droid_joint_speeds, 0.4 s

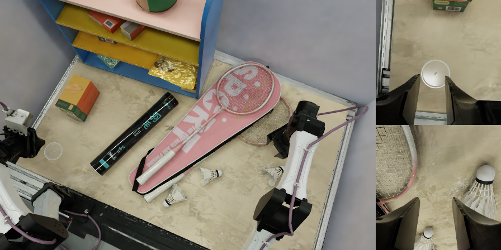R joints -2 136 126 -75 4 35, 454 -308 69, 7 -6 -100, -61 -79 0, 42. L joints 65 54 43 -53 38 50, 157 448 135, 70 6 -71, 10 -100 1, 32. Camera 135 -106 1047, 27 11 -95, 39 -92 0

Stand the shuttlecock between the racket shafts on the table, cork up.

[-0.21, -0.12, -0.24, 0.00, -0.08, -0.22, 0.51, 0.00, 0.00, 0.00, 0.00, 0.00, 0.00, 0.63]
